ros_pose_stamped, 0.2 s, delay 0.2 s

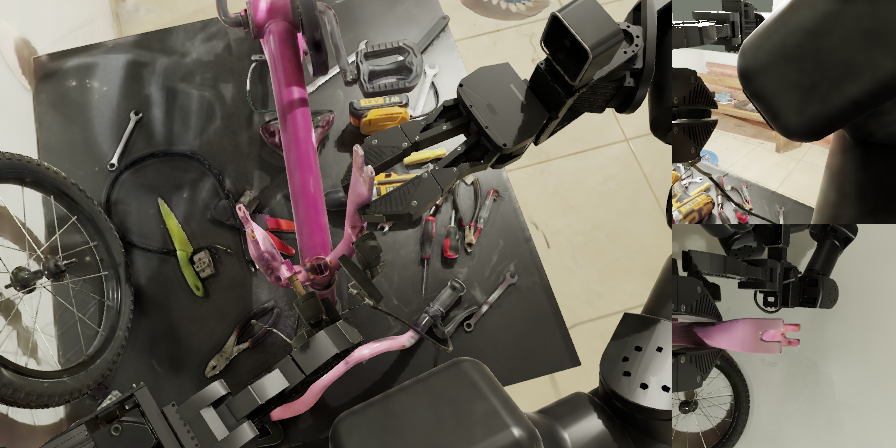R 299 -52 514, -8 99 -14, 100 8 -1, 26. L 193 16 450, 20 -92 -33, -16 30 -94, 10. Camera 150 44 971, 28 -13 -95, -42 -91 0
right_pose: {position: {x: 0.2990, y: -0.0520, z: 0.5140}, orientation: {x: -0.512, y: -0.553, z: -0.444, w: 0.484}}
right_gripper: {position: 0.0256}
left_pose: {position: {x: 0.1925, y: 0.0161, z: 0.4496}, orientation: {x: -0.123, y: 0.805, z: -0.580, w: 0.034}}
left_gripper: {position: 0.0101}

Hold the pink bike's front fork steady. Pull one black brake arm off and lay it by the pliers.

right_pose: {position: {x: 0.2992, y: -0.0519, z: 0.5141}, orientation: {x: -0.512, y: -0.553, z: -0.444, w: 0.485}}
right_gripper: {position: 0.0000}
left_pose: {position: {x: 0.1837, y: 0.0147, z: 0.4485}, orientation: {x: -0.123, y: 0.806, z: -0.579, w: 0.033}}
left_gripper: {position: 0.0000}
